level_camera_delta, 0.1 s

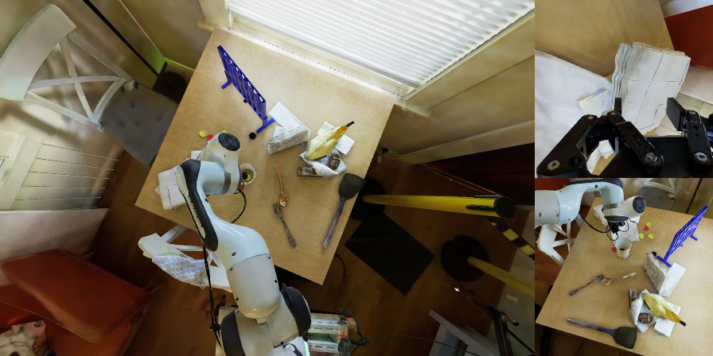R -307 868 41, -57 76 -30, -68 -65 -34, 56. Camera 962, 0 100 6, 100 0 0

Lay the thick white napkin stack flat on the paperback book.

R500507497500498500501
